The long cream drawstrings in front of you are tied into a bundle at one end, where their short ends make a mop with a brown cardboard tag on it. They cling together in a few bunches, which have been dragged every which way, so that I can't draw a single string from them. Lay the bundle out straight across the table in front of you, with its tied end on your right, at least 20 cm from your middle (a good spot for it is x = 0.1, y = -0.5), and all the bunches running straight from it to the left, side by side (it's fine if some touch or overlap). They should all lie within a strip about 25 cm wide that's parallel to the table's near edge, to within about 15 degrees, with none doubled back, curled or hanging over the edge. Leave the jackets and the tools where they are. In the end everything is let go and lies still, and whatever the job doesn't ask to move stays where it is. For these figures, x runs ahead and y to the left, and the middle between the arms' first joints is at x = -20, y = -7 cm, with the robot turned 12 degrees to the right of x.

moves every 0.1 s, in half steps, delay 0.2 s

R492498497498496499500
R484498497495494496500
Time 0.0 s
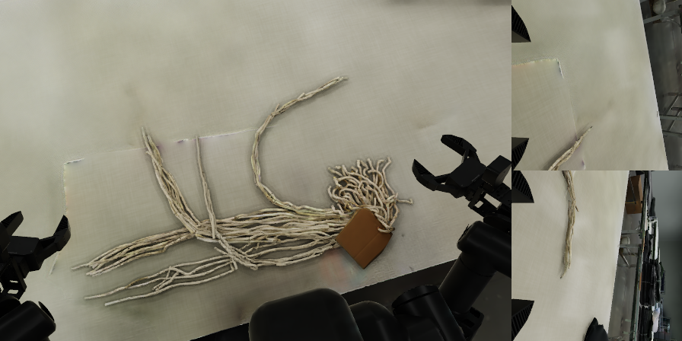C573 R599730337441528575579500562094e603753228 L380727297506557582600503491095e408732190

R463494491491486490500
R448490486489478488500
R431490480485472482495
R419490476482468479495e583450536
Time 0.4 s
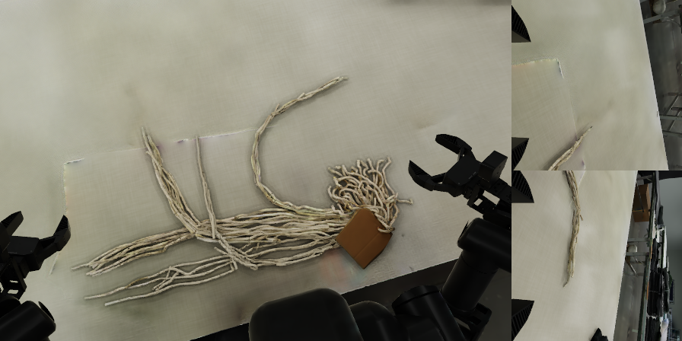C573 R593729335436536568573500569094e610750230 L380727297506557582600503491095e408732190

R413492469481464474493
R418498467482464473495
R420504461483464471494
R425510459485466469500
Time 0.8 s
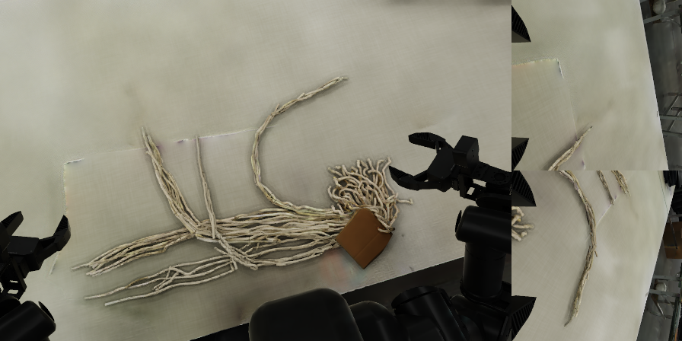C573 R578727331430553548557500582089e623741237 L380727297506557582600503491095e408732190

R431520450486466468500
R437526444487468466500
R443536440489470464500
R448540437492470463500
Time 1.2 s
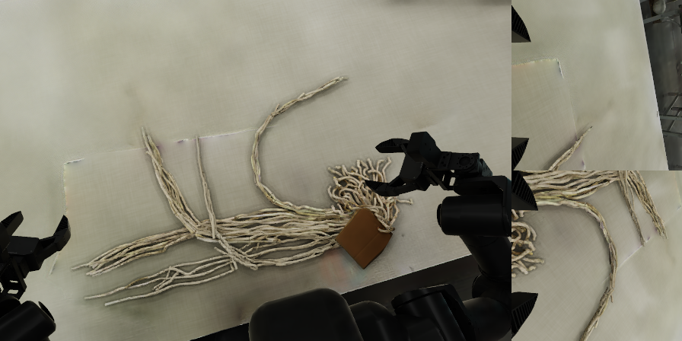C573 R564730321435572525536500593084e634726250 L380727297506557582600503491095e408732190

R454542437492472463500
R461540442495474466500
R472532454497482471500
R477526462500486475500e493378568
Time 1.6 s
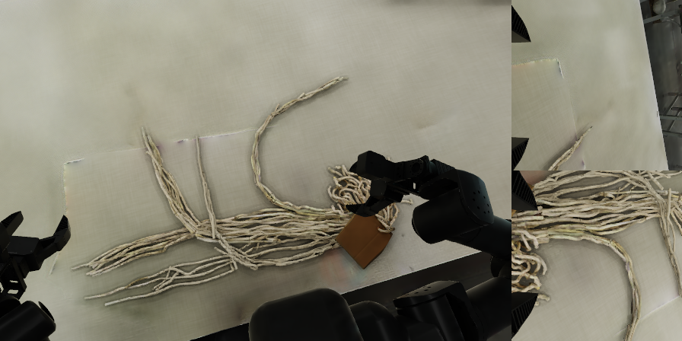C573 R552740307453588505513501599084e637708265 L380727297506557582600503491095e408732190

R487518470501490479500e490404554
R497510480502494484500e489432537
R501502496501498492500
hold
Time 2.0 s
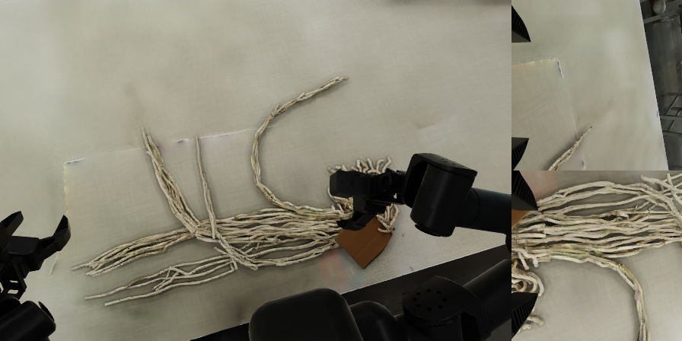C573 R549744301464593502506500600084e637694273 L380727297506557582600503491095e408732190

hold
hold
hold
R497510501
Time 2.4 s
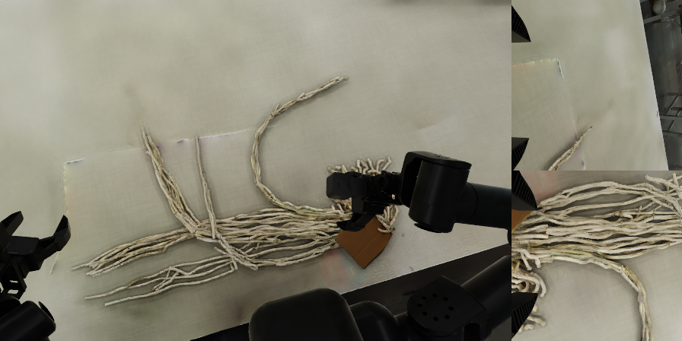C573 R549744301466594502505500600084e636691275 L380727297506557582600503491095e408732190

R494522500
R487548495
R483568494e497514501
R481580489e496516501
R484582492
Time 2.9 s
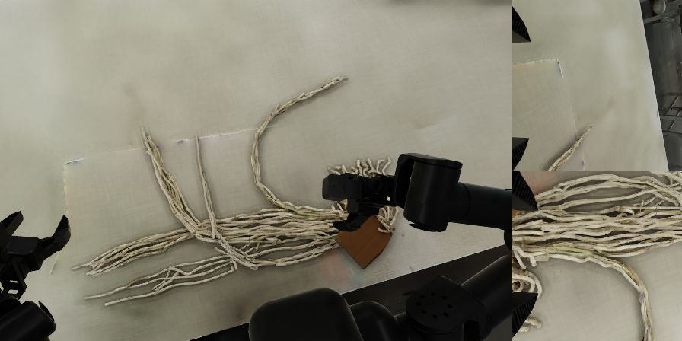C573 R547751302465594503506499600084e635694276 L380727297506557582600503491095e408732190

R484572492
R485564488
R490544492
R494530494
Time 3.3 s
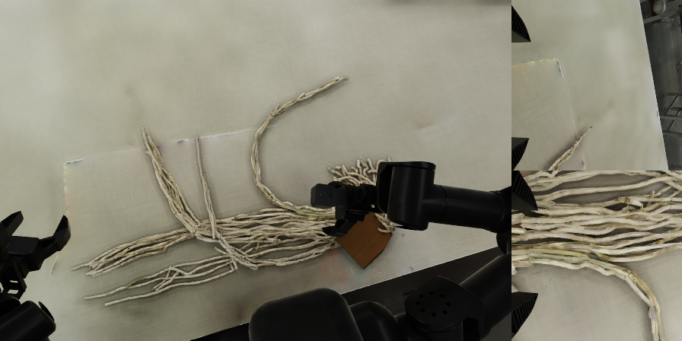C573 R543766301466594503506499600084e634698276 L380727297506557582600503491095e408732190

R496514499
R499504497e501492503
Re502490501
hold
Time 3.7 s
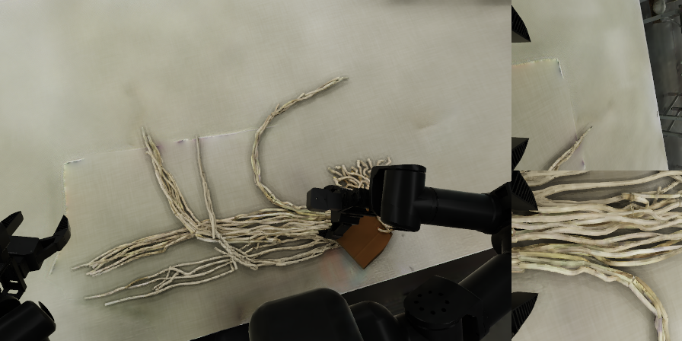C573 R542771300465594501505500600084e633701276 L380727297506557582600503491095e408732190

hold
hold
R498506499
R497514501
R494524498
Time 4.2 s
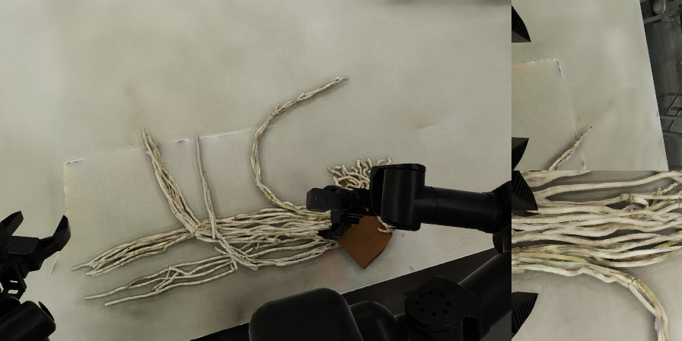C573 R542771300466594502505500600084e633701277 L380727297506557582600503491095e408732190

R491528497
R491526495
R492524497
R494518498
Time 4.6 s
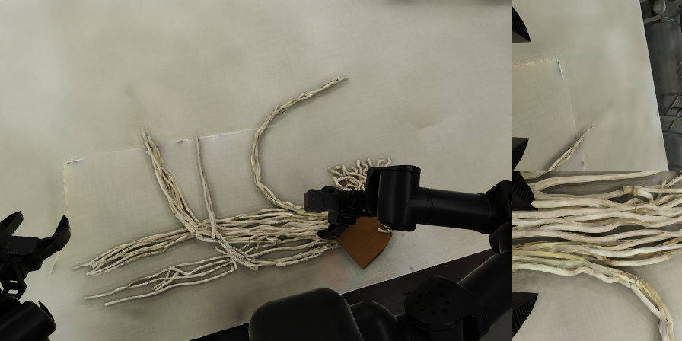C573 R541776300466594502506500600084e632703277 L380727297506557582600503491095e408732190

R495512496e498492506
R497500497500500500488e500486506
R502492501500500500488
R501488503500500500478
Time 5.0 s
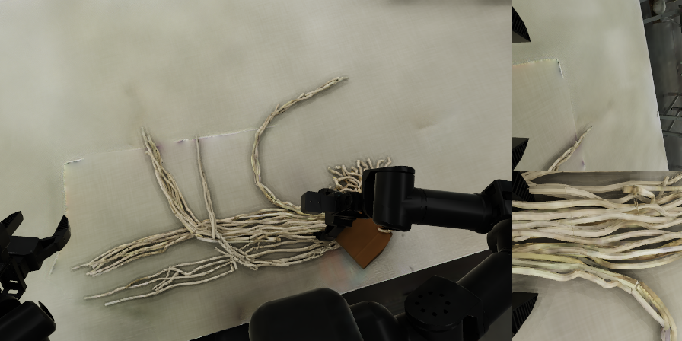C573 R540778300466594502506500600082e631703278 L380727297506557582600503491095e408732190

R500490500500500500484
R500490500502500501477
R500492500502500501484
R501496503501500498460
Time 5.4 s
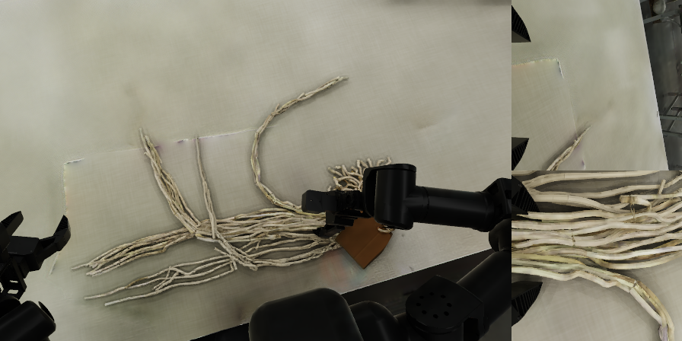C573 R540776300465594502506500600062e631702278 L380727297506557582600503491095e408732190

R501498503501500498460
R499500502500500500460
R499500502500500500460
R501500503500500500460
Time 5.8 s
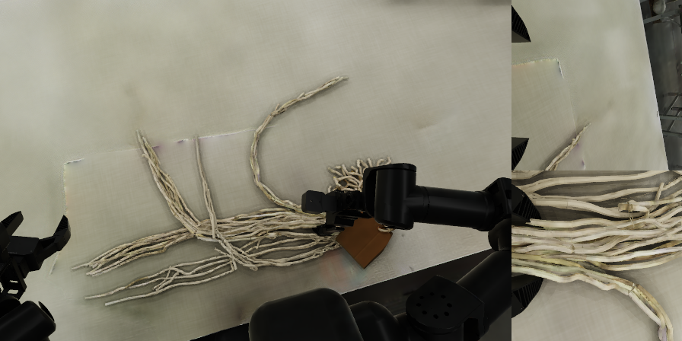C573 R540775300466594502505500600052e631702278 L380727297506557582600503491095e408732190

hold
hold
hold
hold
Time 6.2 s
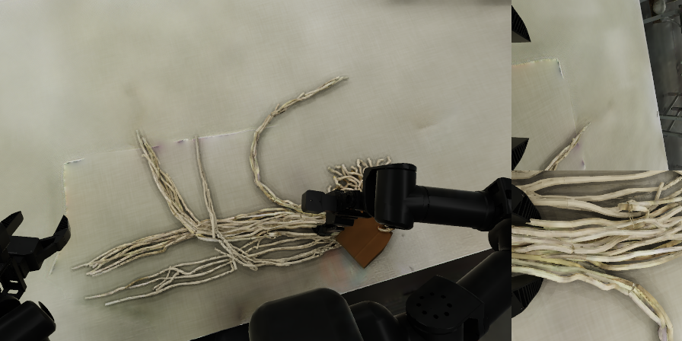C573 R540775300466594502505500600052e631701279 L380727297506557582600503491095e408732190

R497488503
R492478506
R478452514501498503490
R467430520502498505490
R457400527504498508490
R449384531504496508490e457468551
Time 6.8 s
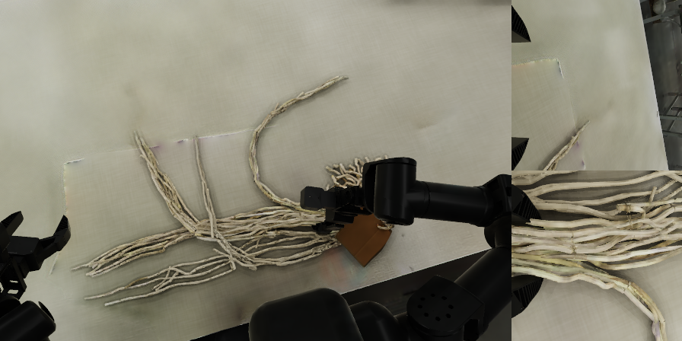C573 R537767301466594501505501600051e628700283 L380727297506557582600503491095e408732190

R439372534504496512490e454448554
R440372532504498512490
R435374522504496514490
R431374516505496517490
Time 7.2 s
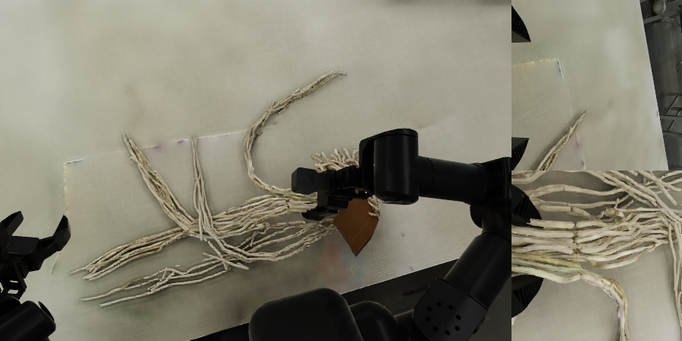C573 R527744306460592500503501600051e619693291 L380727297506557582600503491095e408732190

R428378506503496520490
R425382501501494522490
R420382493502494524490e470436513
R418382486501494526490e474430508
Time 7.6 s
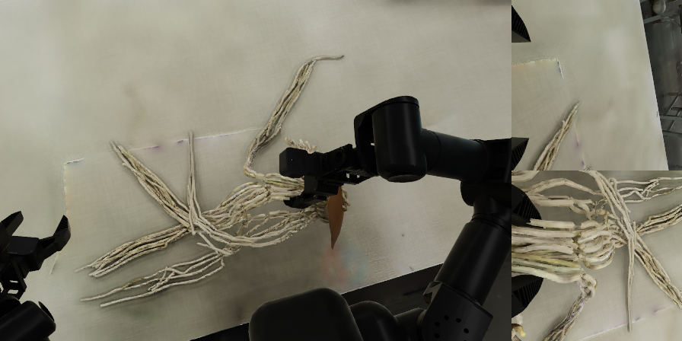C573 R513720307449586499499501600051e611681297 L380727297506557582600503491095e408732190

R419388484502496524490
R416390479500494523490
R414390474500494525490
R413390471500494525490e463448502
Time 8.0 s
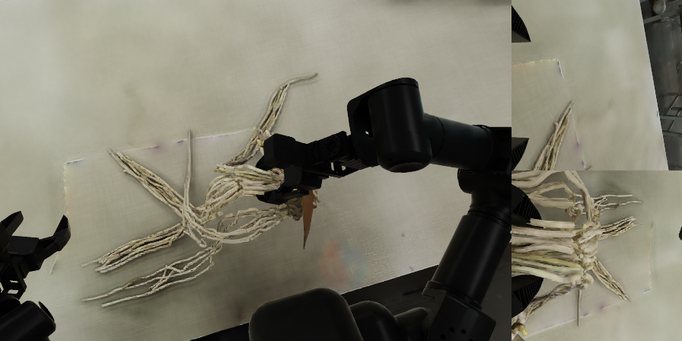C573 R498700304436577497496500600051e605671300 L380727297506557582600503491095e408732190

R413392469500494525490e460446501
R415394466500494523490
R413396463499494521490
R411394462497496520490
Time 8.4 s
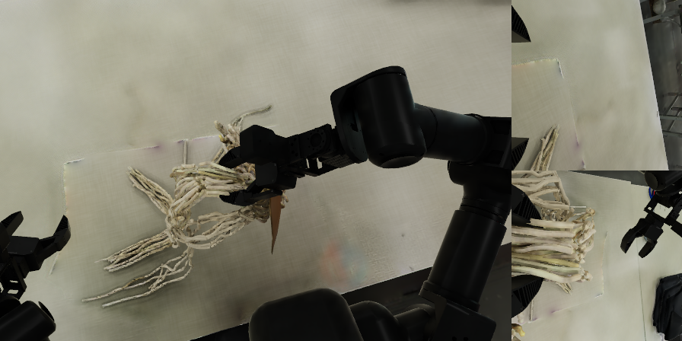C573 R480678298424565494492500600051e596662301 L380727297506557582600503491095e408732190

R411392462497496520490
R412394461500496519490
R413394459498496516490
R413394457498494516490
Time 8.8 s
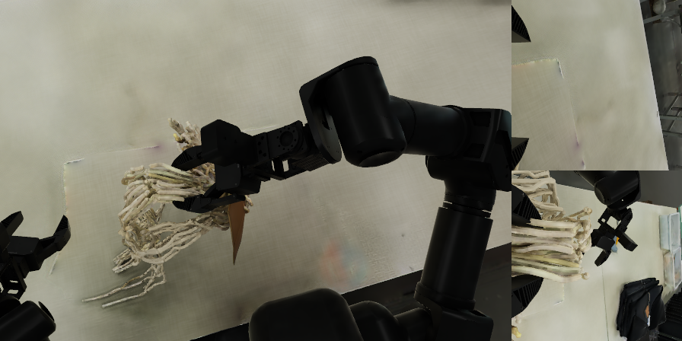C573 R462658291417554490489500599051e583653300 L380727297506557582600503491095e408732190

R413394457498494516490
R413394457497496514490
R420398457497496514490
R427406461500496513490
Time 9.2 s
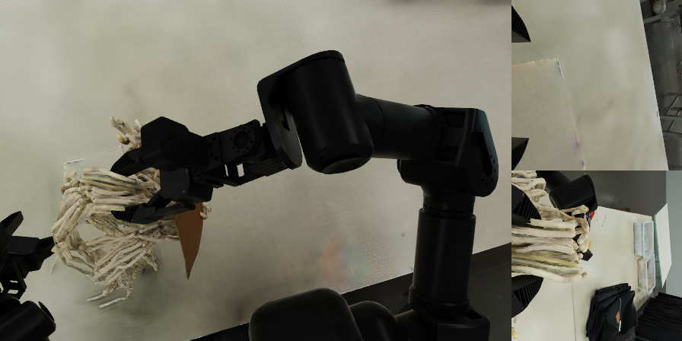C573 R444638283412546487485500599051e567643295 L380727297506557582600503491095e408732190

R442424471499498510490
R452438473499498508490
R469458485498500506490
R481470489
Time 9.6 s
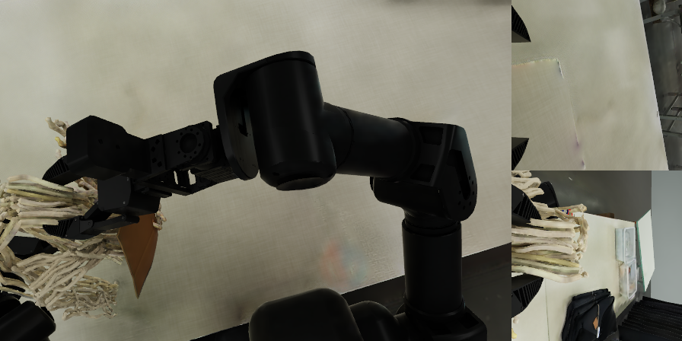C573 R431623276410540484483500599051e554635286 L380727297506557582600503491095e408732190

R491482495e503484484
R498490495e511488493
R502492501
R501492498
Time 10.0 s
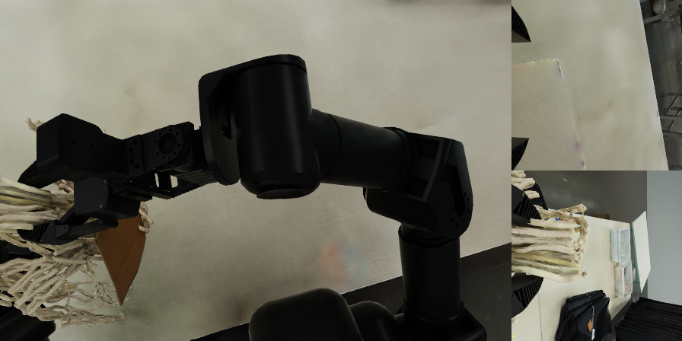C573 R427619274409539484483500599051e551631281 L380727297506557582600503491095e408732190

R499492496
R499492496
R499494496
R501496496
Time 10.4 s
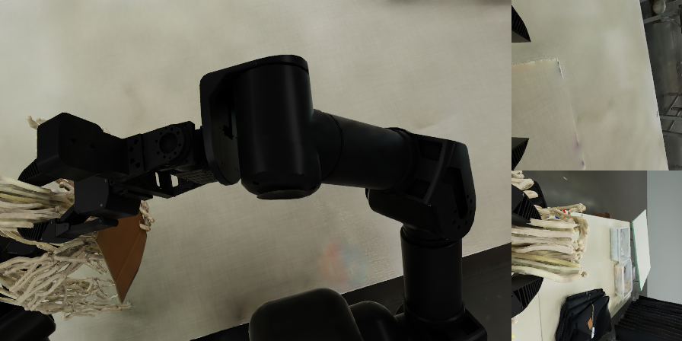C573 R427618275409538485483500599051e551631281 L380727297506557582600503491095e408732190

R501496498
hold
hold
hold
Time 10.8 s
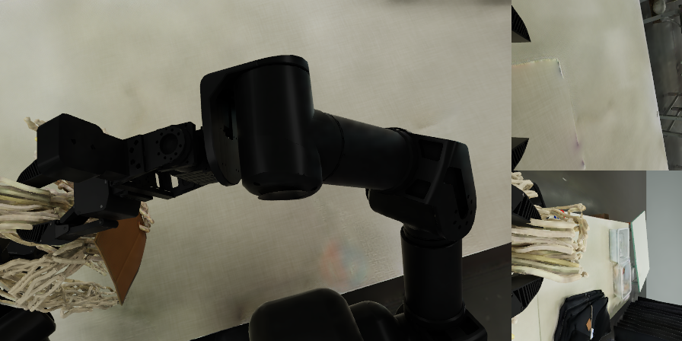C573 R427618274409538484483500599051e551631281 L380727297506557582600503491095e408732190

hold
hold
hold
hold
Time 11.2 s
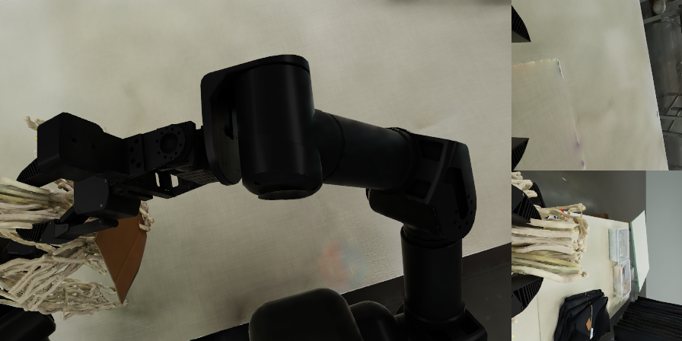C573 R427618274409538484483500599051e551631281 L380727297506557582600503491095e408732190

hold
hold
hold
hold
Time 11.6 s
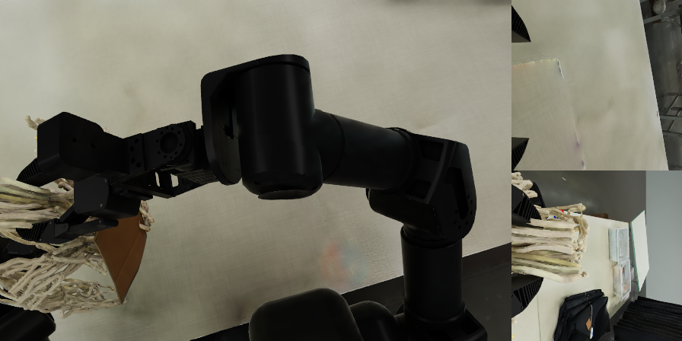C573 R427618274409538484483500599051e551631281 L380727297506557582600503491095e408732190

hold
hold
hold
hold
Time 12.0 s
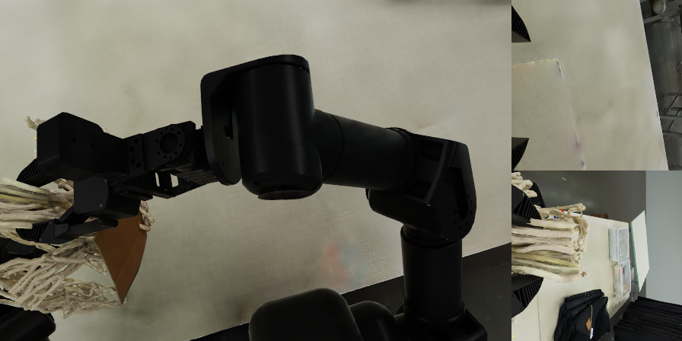C573 R427618274409538484483500599051e551630281 L380727297506557582600503491095e408732190

hold
hold
hold
hold
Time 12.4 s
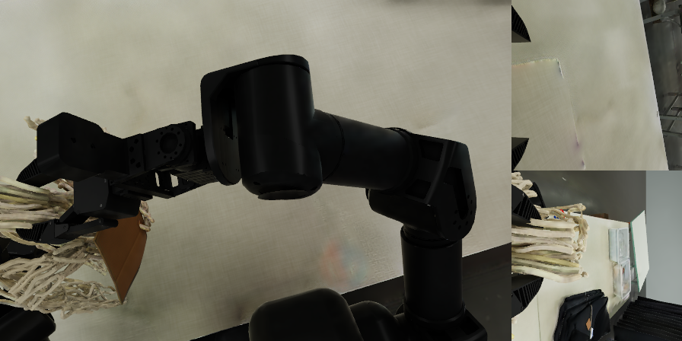C573 R427618274409538484483500599051e551630281 L380727297506557582600503491095e408732190

hold
hold
hold
hold
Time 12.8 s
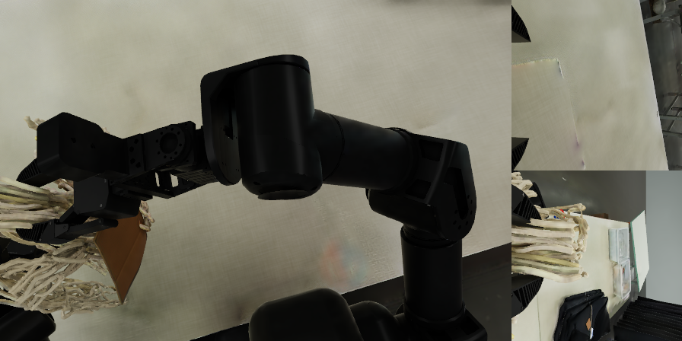C573 R427618274409538484483500599051e551630281 L380727297506557582600503491095e408732190

hold
hold
hold
hold
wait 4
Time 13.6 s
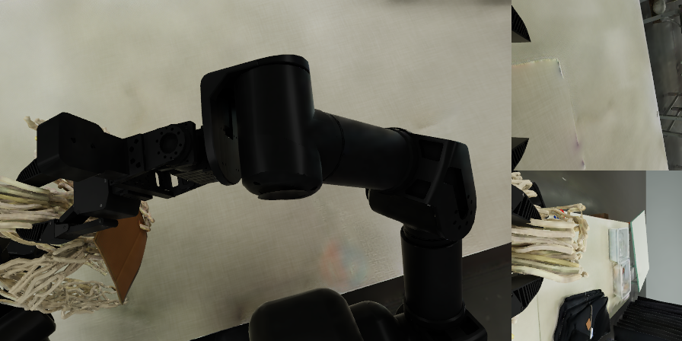C573 R427618274409538484483500599051e552631281 L380727297506557582600503491095e408732190

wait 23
R508508503
R515516505501498496490
R536534513501498490490
R553550519503498486490
R571570527504498482490
R582584531504496478490e566512530
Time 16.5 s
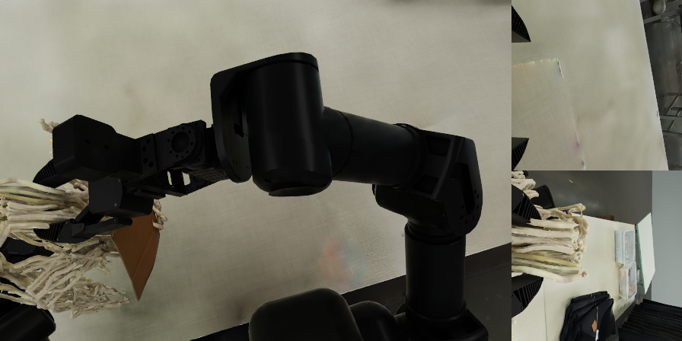C573 R432622275411542483482500598051e555631283 L380727297506557582600503491095e408732190

R589590531504496476490e569514526
R592592534506496477490
R591594532505496479490
R592594533504496478490
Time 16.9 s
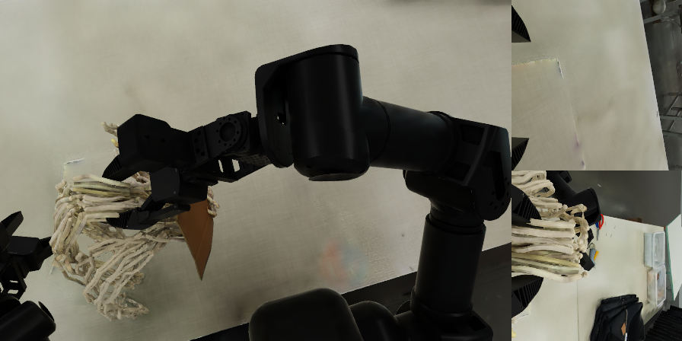C573 R452640282420557482478499598051e570635290 L380727297506557582600503491095e408732190

R592596528504496476490
R591596530505498479490
R591598530505496480490
R591598530503496480490e573530504
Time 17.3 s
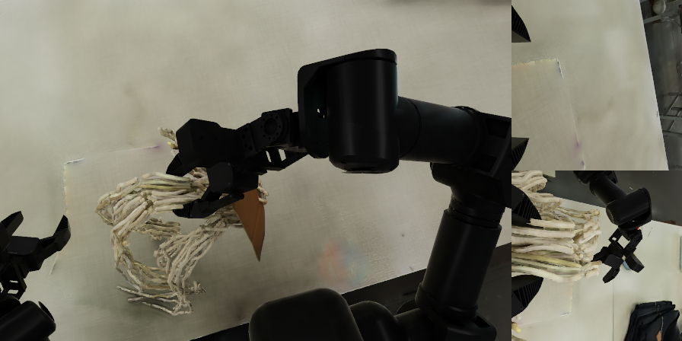C573 R470658288429568483476499597051e583641294 L380727297506557582600503491095e408732190

R589598525503498480490e571526497
R589600529507500481490
R588604527505498480490
R587606524503498480490
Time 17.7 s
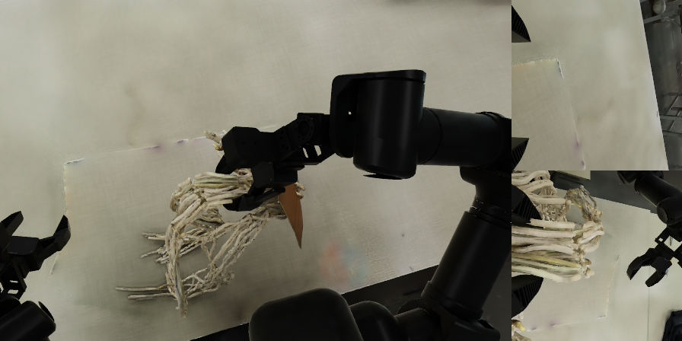C573 R486674294438576484474499597051e595647295 L380727297506557582600503491095e408732190

R585606524503498480490
R583606523504498482490
R582608520504500482490
R582610520502500482490
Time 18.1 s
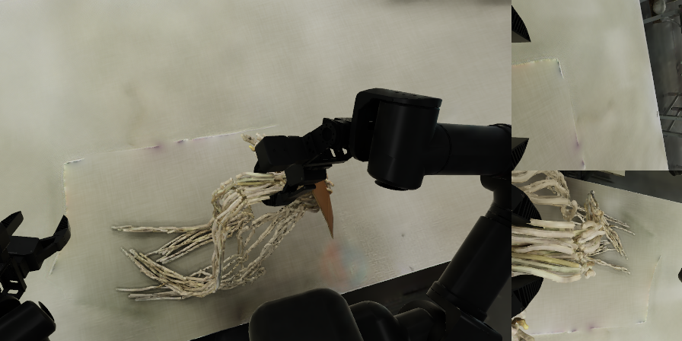C573 R506697301449585487472498596051e610657293 L380727297506557582600503491095e408732190

R583610518502498484490
R583610518502500484490
R584608519500500483490
R587606518499500485490
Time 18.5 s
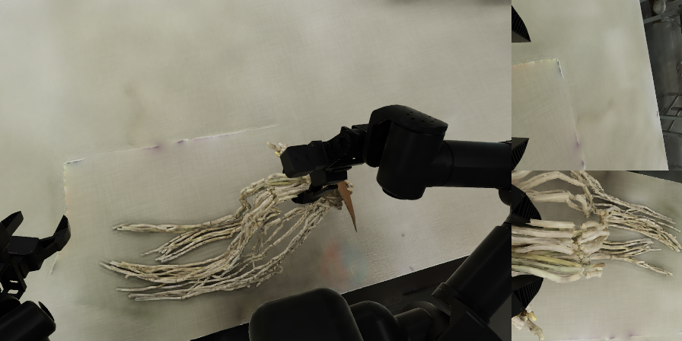C573 R520715306457590490472498596051e620665289 L380727297506557582600503491095e408732190

R593606518499500485490
R591602517498500487490
R595594519498500489490
R601590521497500490490
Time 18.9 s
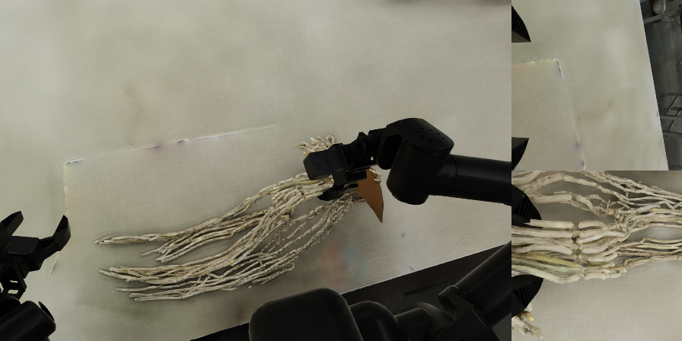C573 R537735313466594492471498596051e630674282 L380727297506557582600503491095e408732190

R605584522498500493490e544542441
R608580525498502493490
R610572526496502494490
R609564528
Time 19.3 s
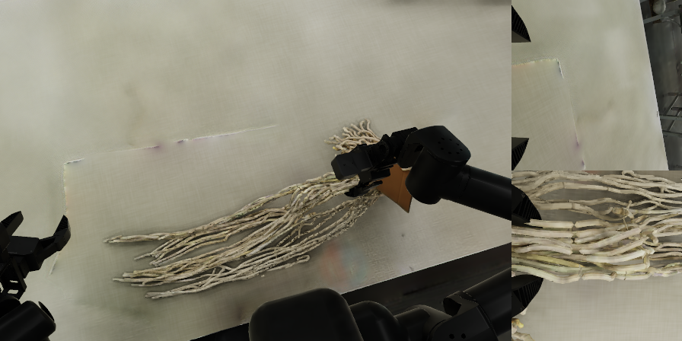C573 R557751319471595493469498595051e639681270 L380727297506557582600503491095e408732190

R605556528497502497490
R595550525
R582542520
R572536517499502497490
